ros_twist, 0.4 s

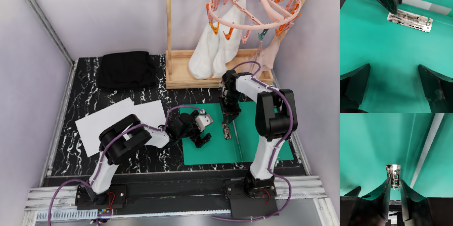R 312 -262 36, -7 1 -100, 3 -100 -2, 18. L 268 -147 20, 30 -85 -44, -94 -34 0, 91. Camera -104 20 899, 48 -1 -88, -4 -100 -1

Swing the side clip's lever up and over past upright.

right_twist: {linear: {x: 0.015, y: -0.004, z: 0.006}, angular: {x: -0.01, y: -0.10, z: 0.00}}
right_gripper: {position: 0.018}
left_twist: {linear: {x: 0.000, y: 0.000, z: 0.000}, angular: {x: 0.00, y: 0.00, z: 0.00}}
left_gripper: {position: 0.091}
